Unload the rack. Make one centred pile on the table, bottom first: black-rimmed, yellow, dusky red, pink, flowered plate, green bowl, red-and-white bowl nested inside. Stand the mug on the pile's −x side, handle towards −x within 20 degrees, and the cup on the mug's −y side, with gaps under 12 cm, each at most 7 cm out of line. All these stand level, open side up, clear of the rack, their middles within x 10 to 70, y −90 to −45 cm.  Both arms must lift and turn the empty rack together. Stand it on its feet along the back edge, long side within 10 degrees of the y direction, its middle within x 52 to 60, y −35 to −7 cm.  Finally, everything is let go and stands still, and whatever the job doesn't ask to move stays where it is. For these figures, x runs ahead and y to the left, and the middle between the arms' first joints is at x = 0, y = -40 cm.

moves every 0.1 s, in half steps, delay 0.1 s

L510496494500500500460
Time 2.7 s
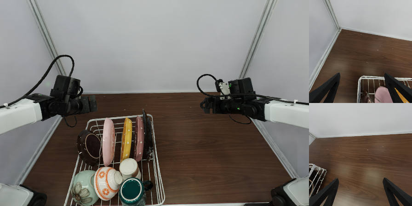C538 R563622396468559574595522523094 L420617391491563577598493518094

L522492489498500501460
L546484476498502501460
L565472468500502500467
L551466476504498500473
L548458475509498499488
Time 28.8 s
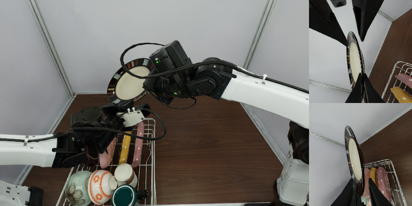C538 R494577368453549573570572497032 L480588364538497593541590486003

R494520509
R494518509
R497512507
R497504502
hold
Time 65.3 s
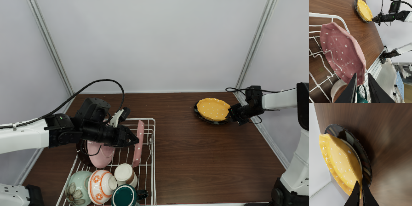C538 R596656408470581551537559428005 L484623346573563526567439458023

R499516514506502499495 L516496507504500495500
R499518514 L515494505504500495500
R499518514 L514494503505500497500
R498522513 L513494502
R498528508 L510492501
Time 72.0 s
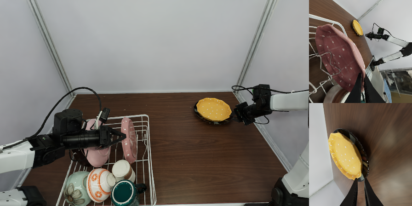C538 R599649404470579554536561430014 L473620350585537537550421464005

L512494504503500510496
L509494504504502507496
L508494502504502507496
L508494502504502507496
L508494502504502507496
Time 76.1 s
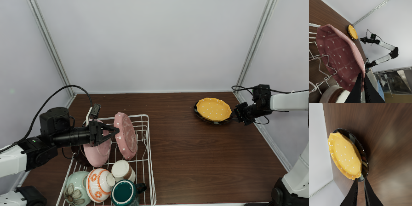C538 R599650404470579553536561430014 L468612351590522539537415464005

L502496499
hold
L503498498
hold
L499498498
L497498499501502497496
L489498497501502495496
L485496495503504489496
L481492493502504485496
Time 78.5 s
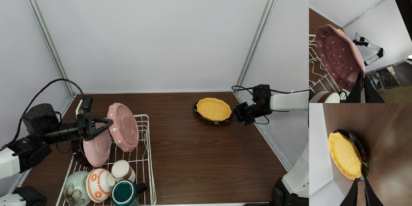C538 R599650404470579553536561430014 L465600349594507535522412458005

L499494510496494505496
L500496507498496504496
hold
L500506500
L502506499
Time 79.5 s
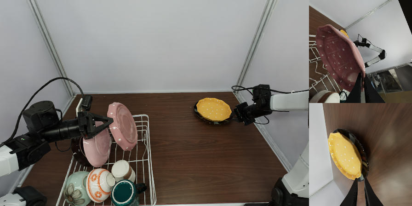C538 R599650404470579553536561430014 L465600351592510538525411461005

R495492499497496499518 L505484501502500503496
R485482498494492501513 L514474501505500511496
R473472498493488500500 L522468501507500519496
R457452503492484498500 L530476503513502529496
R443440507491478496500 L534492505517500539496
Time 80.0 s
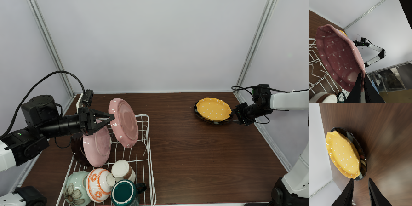C538 R598648404469581550537559428031 L468592349593512536528415455005

R430434500490474495500 L535518507516500546496
R426436494488474491500 L533536508517500551496
R445458487486480492500 L520540509513498541496
R444462480486482488500 L516542511516498542496
R443464479486484485500 L517538513521500541496
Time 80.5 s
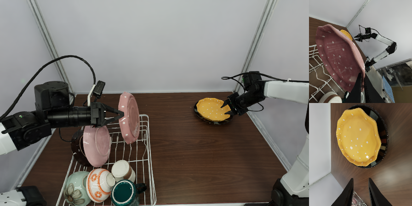C538 R584637405464583543548556432031 L475593349589529535545429445005

R450470484487486487500 L514526512519500535496
R441464484489484486500 L519522512522502536496
R442466482488486484500 L516524511523502538496
R455476483489488486500 L513522511520502532496
R448478480488488484500 L514526512521504534496
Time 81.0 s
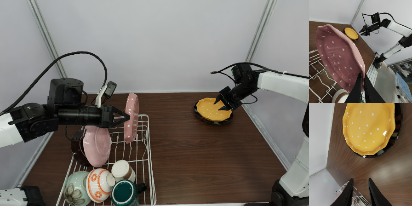C538 R573627403466586539558551437031 L480596350583542536555447435005

R444482473487488482500 L513532513523504538496
R454488479488492484500 L510528513520502532496
R446482477490490483500 L513530513524504535496
R446484472490492483500 L511532514526504538496
R459490478490494483500 L508526514523502533496
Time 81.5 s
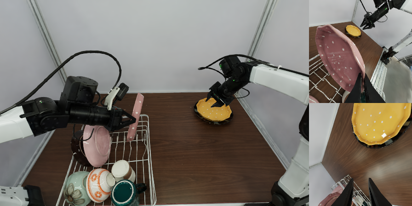C538 R562620398469589535567546442031 L484600351577552537559466427005

R451486474491492482500 L510528517524504535496
R451484469493492481500 L506530517526504538496
R459490476491494482500 L503526517523502533496
R455486469494492483500 L504530518525502537496
R453484465495492480500 L503532517526504538496
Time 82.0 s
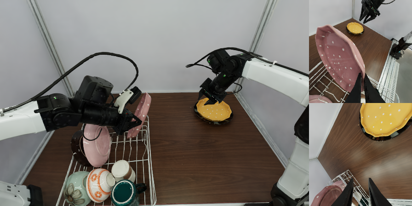C538 R550613393472590534574543449031 L488603352570560540558486420005

R463492471496494482500 L500528519524500535496
R459486467497492480500 L500530519527502537496
R455486462499492479500 L496532521528502539496
R466488471499494482500 L494526520526500535496
R460484466500494481500 L495528522527500537496
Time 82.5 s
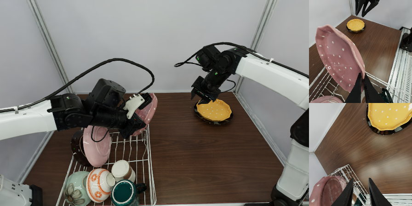C538 R540607386475590535581539456031 L492607353562565544553507416005

R460484461502492480500 L493528523529500541496
R470492469500496481500 L490524522526498535496
R464488461503494482500 L490524525528500539496
R462486457505492481500 L485526525532500541496
R470492469504494484500 L482520525529496536496
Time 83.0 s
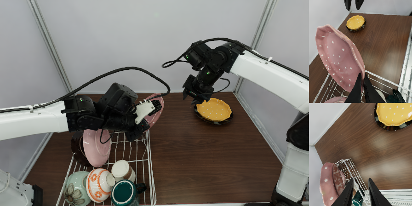C538 R532601378477590537586537463031 L495611354554568550545527415005

R462488465507492484500 L482520525531498540496
R463490462507494484500 L482518525534496540496
R468494470507496484500 L482514528532496537496
R468494470506494487500 L479514527532494537496
R474500476506496487500 L477512528531494535496
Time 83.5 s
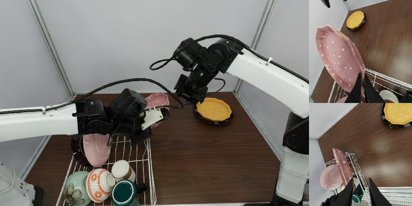C538 R522595369476588540589537473031 L497614354547568556533545417005

R476500480504496488500 L476508529532492534496
R484504489504500488500 L474504527527490528496
R484506489504498491500 L474502527526490527496
R486510492503500489500 L474498527525488522496
R487508494504500491500 L473498526525488522496
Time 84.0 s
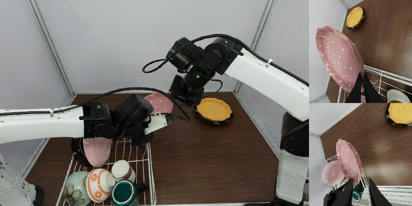C538 R519593366475587542590537477031 L498615355542567561524557421005

R485506495504500491500 L475500525524488520496
R488510496504500491500 L475500525521486520496
R486510497504500491500 L476500526520486518496
R486510497504500491500 L475500525520486518496
R486510499502500492500 L475498525519486516496
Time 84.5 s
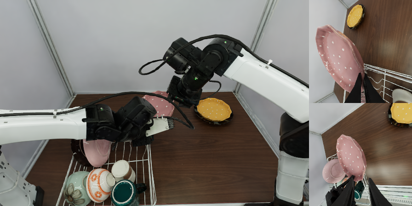C538 R516592363474586543591537480031 L498616356539566564517563424005

R490512503502500492500 L475494525517484513496
R496514505502502492500 L475494525516484511496
R499516505501502490500 L475494525515484509496
R499516505501502490500 L474494523514482508496
R499516505501502490500 L475496520513484506496
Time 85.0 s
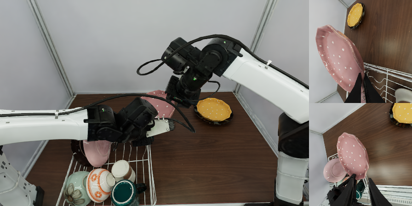C538 R515591363474586544591537481031 L497615356537565567516566427005

R498514504500502493500 L478496518510486505496
R499510503 L482498513508488505496
L485500509505492504496
L490502506502494503496
L494504501
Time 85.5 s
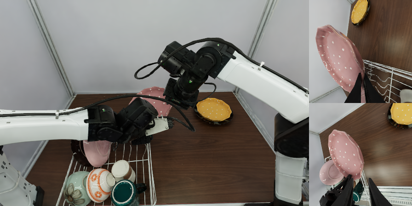C538 R515593364478587544592534480031 L495614359532562572518570431005

L496506500
L497506499
L498504497
L496504498
L498504497
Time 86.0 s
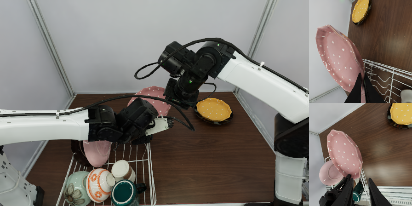C538 R515593364478587544592534480031 L495614359531562572518571432005

L499504498
L499504498
hold
hold
hold
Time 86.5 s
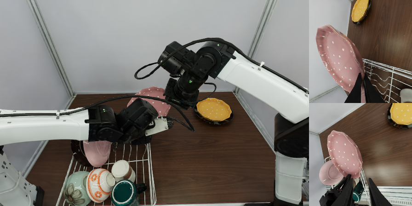C538 R515593364478587544592534480031 L494615359530563572518570431005

hold
R498506504
R495514508
R491528515
R486540520501502502500
R485538518
R487528522502502508500
R489516521503502510500
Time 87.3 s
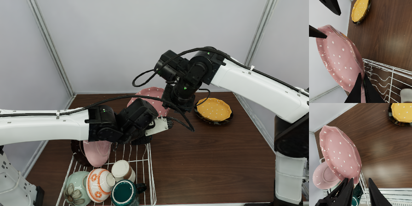C538 R513601365480588543593531479031 L494615359530563572518570431005

R494508520503502510500
R496504516503500510500
R497504514503500510500
R499502510502500508500
R497500511502500508500
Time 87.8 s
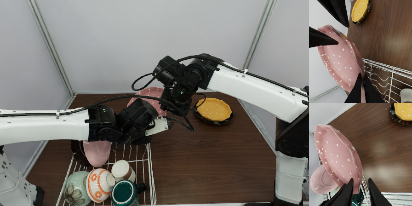C538 R512605367479588544592532478031 L494615359530563572518570431005

R497500511502500508500
R501502509
R502500508
R503494505
R503490505
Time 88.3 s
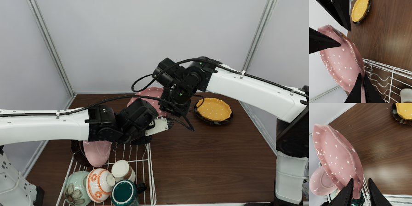C538 R511606368479587544592534478031 L494615359530563572518570431005

R505492504
R505492504
R504492502
R500494500
hold
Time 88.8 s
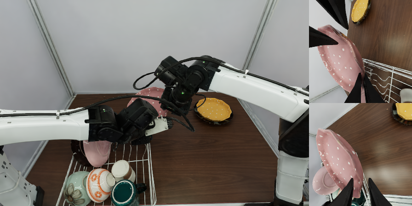C538 R512604369476586545590536478031 L495615359530563572518570431005

R499504498
R499506498
R500504500
hold
hold
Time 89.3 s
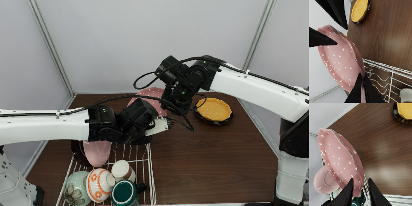C538 R512605369476586545591536479031 L495615359531563572518570431005

R500502500501500497469
R500502500499500498469
R500502500499500498482
R497502499501498497494
R497502499501498497494 L500500500500500500526
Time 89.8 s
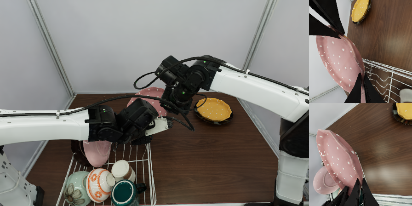C538 R512605369477586545591536478006 L495615359531563572519570431005

R497502499501498497494 L500500500500500500526
L500500500500500500522
L493508500
L492508498
L493508500
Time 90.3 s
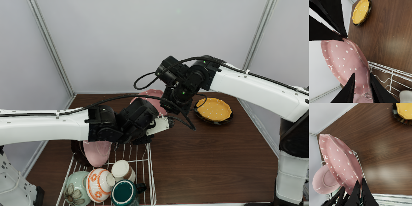C538 R512605369477587544591536478005 L496614358532562572519570431030

L491504494
R499498503 L489500490
R503498505 L483492480
R509500506500502500496 L476484472
R516502514498506501496 L453476461490500503492
R518504517498508501496 L427470453482500501492
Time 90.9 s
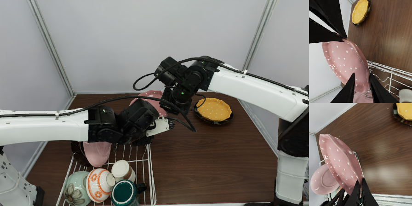C538 R512606369478587544592534479005 L495613356532562571517570431028

R525508525498510504496 L402476454475498501494
R526508531497512507496 L389492453467498504500
R519500535500512512496 L392528449459500509500
R513492537501514518496 L395566442451504516500
R510490539503514520496 L395586435446504519500
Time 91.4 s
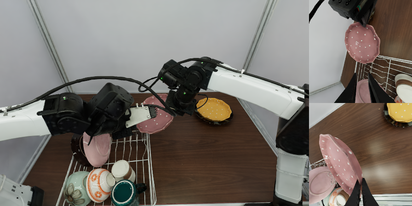C538 R520611372486591540593526474005 L480600353536563569526565428023

R511492538501514521496 L391594428443504521500
R502484534505512523496 L414584435450504519500
R504484537506512525496 L416582432449504517500
R505484539506512525496 L414586428447502516500
R508484544507512526496 L402590424442500517500
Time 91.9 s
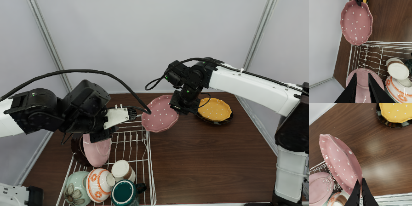C538 R525615376489593536592524468005 L466604348534574558525552419023

R507480538507512524496 L419582428448500515500
R517482539508514521496 L420582422447500513500
R527484540507514519496 L421586417443498511500
R536488544504518518496 L411592411439496511500
R547490551504520518496 L405590406435492509500
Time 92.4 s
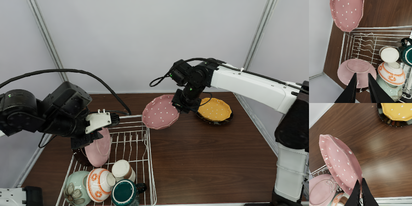C538 R527618381485593533589528464005 L451609342531583547529539413023

R553490552506522517496 L410588398432492508500
R548492544505520516496 L424586399434494507500
R546492540507518519496 L428588394430492505500
R534482545508516525496 L431588387427490503500
R517470539512510528496 L448576398436494502500
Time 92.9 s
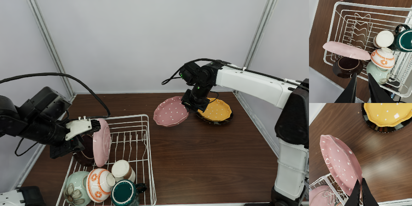C538 R540626388491595529585523452005 L437616334528590533541519411023

R519464547514512531496 L455572396434494496500
R522464552518514533496 L463570394431492491500
R531470554516514535496 L465572393426486486500
R541472555516516535496 L473568390425484480500
R544466557519518535496 L490558396428484474500
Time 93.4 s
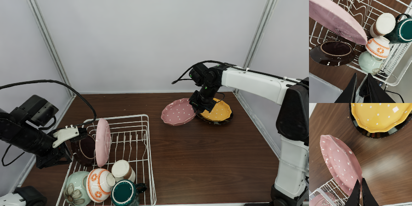C538 R551631393490596525579523444005 L427624327529594517555498416023

R542462557522516536496 L502552403431482467500
R538460554522514536496 L513542414436480460500
R537460553525514537496 L521534424439478453500
R537460550525514537496 L530526437443478448500
R539462549526514535496 L536518448447478443500
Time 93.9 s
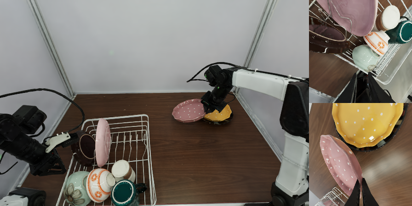C538 R565637400487596525570527434005 L423631323540591506568475431023

R541460548528514534496 L542510461454478439500
R542460549530514533496 L543504471459476436500
R542458549531512535496 L544494485467474431500
R544458548532512534496 L545486496472474428500
R546462545531514532496 L544476511480472425500
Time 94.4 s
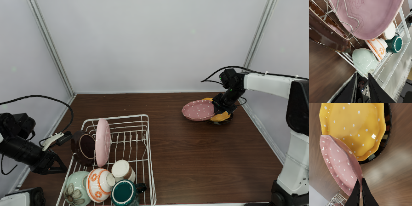C538 R579642404481594528560534428005 L422634326558581506571453448023

R553470540531516528496 L545470520486472424500
R550474535530516526496 L542460531493472423500
R548478532529516524496 L540450539497472422500
R539478530529514520496 L541440545499476421500
R530474526527512517496 L541434545500478423500
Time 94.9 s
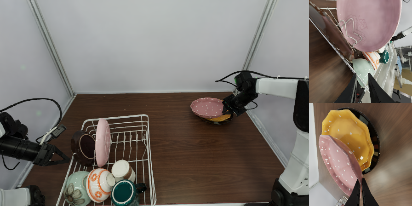C538 R591646407477590536549543424005 L422632335577562515562433458023

R520470525525508515496 L539432542502480431500
R512466523524506513496 L535430537502482438500
R509464523523506512496 L531432532499482444500
R505462523524506513496 L530436526496484447500
R500460523524504513496 L529442520493486450500
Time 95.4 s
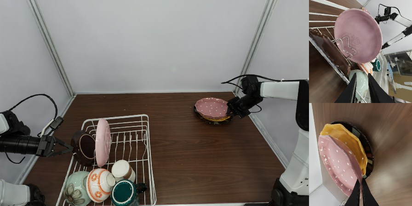C538 R595648407477589539546545423005 L424626342587545522550425456023

R499460522523504512496 L528446516491488454500
R499458522523504512496 L527452509488490458500
R496458521523504512496 L527452507488490458500
R497460523523504512496 L526452505487490459500
R499460522522504510496 L527452507486490457500
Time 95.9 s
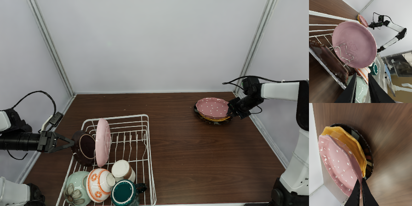C538 R596649408477589540545546424005 L426623345589538524545423454023

R498458520522504510496 L525454506485490460500
R498458520522504510496 L522458501484490463500
R498458520521504511496 L520462497484490465500
R497458518521504511496 L520464495482490467500
R495456519521504511496 L520464495482490467500
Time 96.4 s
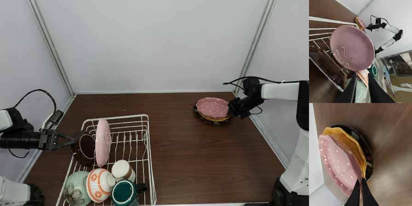C538 R596649408477588541545547424005 L426622347590535524543423453023

R495458519520504509496 L520464495482490467500
R492454526520502509496 L517466494483490468500
R490456530521500508496 L516472495483492473500
R489468528517498508496 L513476494486492478500
R491480520510498505496 L510484494490494483500
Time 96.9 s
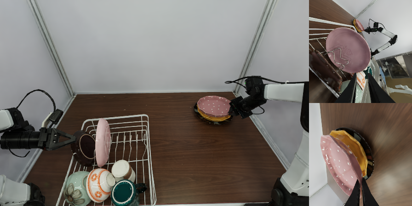C538 R597645409475585547542553426005 L428619347593527525536417458023

R493494511505498504496 L506490494494496490500
R498502504 L502496496497498495500
R499502503
R499504503
R501504502
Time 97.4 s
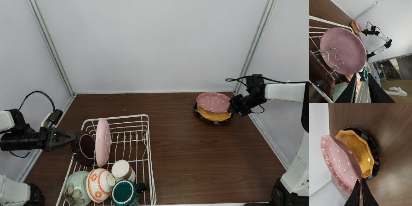C538 R596643410473583549541556428005 L429617346594523526532413462023

R501504502
R501504502
hold
R501504502
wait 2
R501506502500504500496 L502504503499500505500
R501510502501508502496 L503504505498502508500
R501520502504512502496 L512504509498502515500
R500534500505518504496 L521502508496502524500
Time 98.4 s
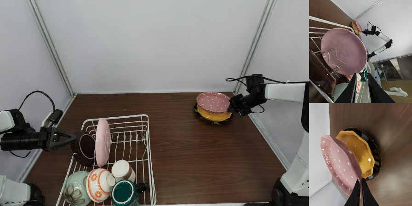C538 R596643411473582551539557428005 L429618347593524526533414462023

R501552495504518502496 L535496507496500533500
R502560492501518502496 L542492507492494537500
R505552497503512501496 L548494513492486537500
R502546503503508498496 L547496520490476534500
R500536504503506498496 L528500530490474525500
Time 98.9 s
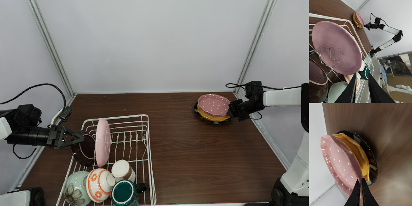C538 R597650410475580554531560426005 L440616342588542521547423457023

R500532500 L522502540493470516500
R500528496 L519504547495472510500
R501526495 L523506542501476509500
R500526493497502495496 L516494535506480506500
R501528490495502496496 L511492538508482502500
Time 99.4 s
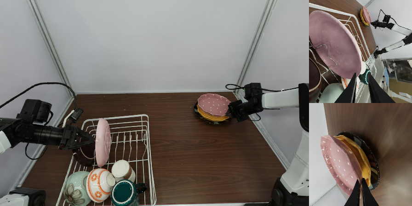C538 R597651412475579557530562427005 L446619344583551524556425466023

R500528488495502496496 L508492537510484501500
R500528488495502496496 L513496532509488499500
R500526488495502496496 L514496531509490499500
R500518493 L512492530509490499500
R501506497 L512490530510492501500
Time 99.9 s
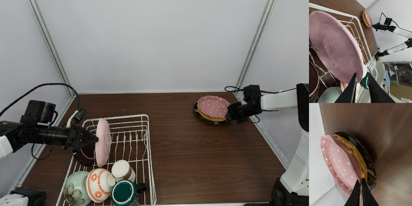C538 R597655410477580555531560426005 L448620345582552526558425468023

L513492529510492501500
L509494527509492499500
L506492525509492499500
L501488525509492499500
L500486523509492499500
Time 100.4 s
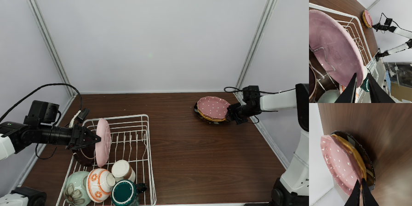C538 R597655410477580555531560426005 L449621346581552527558425469023

L502486522509494499500
L502486522511494498500
L503486520509494499500
L502490515507496500500
L501494509
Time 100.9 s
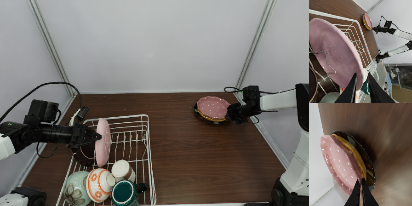C538 R597655410477580555531560426005 L449620349580551530559426468023

L500494504
L501496502
hold
hold
hold
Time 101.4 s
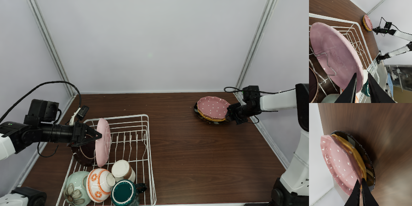C538 R596655410477580555531560426005 L450620349580551531560426468023

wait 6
R500498500500500500514 L500496500502500499477
R500498500500500500509 L500498500500500500477
R501494497500500500507 L497498499501502497489
R502496487 L496494498501504495500
R505484481 L490492499503504489500
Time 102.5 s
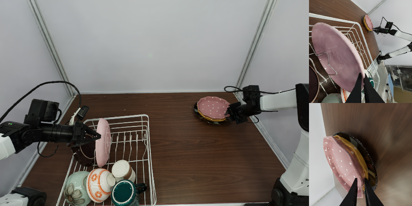C538 R597654411477579557530561427014 L449620349579552532560427468003

R507470473 L486492497502508485500
R509462462 L480488494504510479497
R513460452493498500500 L478490490505512478497
R513478448488498500500 L477490486504512476497
R508496448483496499500 L477490481506512475497
